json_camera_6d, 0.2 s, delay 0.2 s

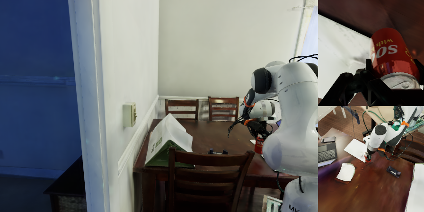R 688 240 1172, 21 93 28, -33 -20 92, 64. Camera 611, 2 -97 -23
{"arm": {"position": [0.688, 0.240, 1.172], "rotation": [-0.919, 0.291, -0.265, -0.330, -0.204, 0.922], "gripper": 0.064}}

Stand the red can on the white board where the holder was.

{"arm": {"position": [0.741, 0.243, 1.131], "rotation": [-0.972, 0.235, -0.017, -0.074, -0.237, 0.969], "gripper": 0.024}}
